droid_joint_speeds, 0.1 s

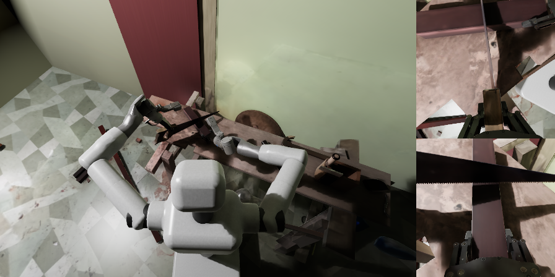R joints 83 33 -109 -95 99 11 -28, 549 14 39, 65 47 -59, 58 -81 0, 49. L joints -99 48 97 -79 -49 56 -53, 529 214 123, 21 -32 -92, -84 -55 0, 24. Camera -162 -29 1145, 52 3 -85, 4 -100 -1

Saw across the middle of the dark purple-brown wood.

[0.00, 0.00, 0.00, 0.00, 0.00, 0.00, 0.00, 0.93, 0.07, -0.75, 0.00, 0.70, 0.02, 0.04, 0.00, 1.00]
